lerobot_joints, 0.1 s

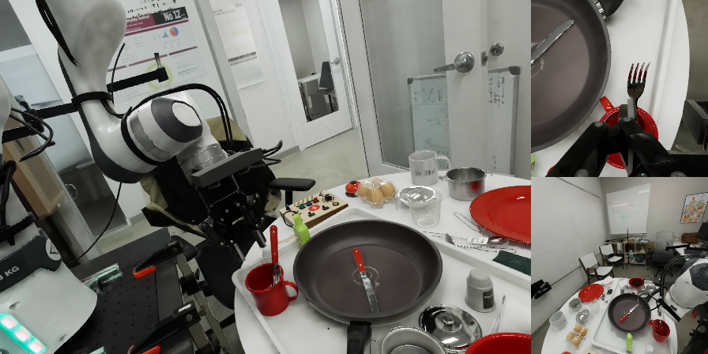R joints 62 31 -46 -159 -35 176 -47, 336 10 192, 7 -41 -91, -98 -20 2, 48. Camera 240 -477 510, 31 89 -35, 87 -41 -28
{"j1.pos": 62.4, "j2.pos": 31.4, "j3.pos": -46.1, "j4.pos": -159.2, "j5.pos": -35.1, "j6.pos": 176.3, "j7.pos": -46.6, "grip.pos": 55}

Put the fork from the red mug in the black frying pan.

{"j1.pos": 63.6, "j2.pos": 33.2, "j3.pos": -47.2, "j4.pos": -158.0, "j5.pos": -35.9, "j6.pos": 177.4, "j7.pos": -46.1, "grip.pos": 55}
